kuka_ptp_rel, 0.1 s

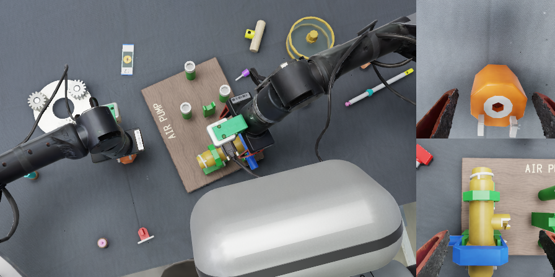R joints 29 152 -51 -15 -68 1, 310 -19 150, -7 42 -91, 98 18 1, 74. L joints -17 138 -62 26 84 -77, 357 218 35, 0 1 -100, -2 -100 -1, 62. Camera 166 75 1037, 17 -5 -98, -26 -96 0

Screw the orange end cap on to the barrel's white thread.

R: GRIP(74.7)
L: PTP_REL {A1 0.20, A2 0.05, A3 -0.16, A4 0.18, A5 -0.09, A6 0.08}
L: GRIP(62.9)
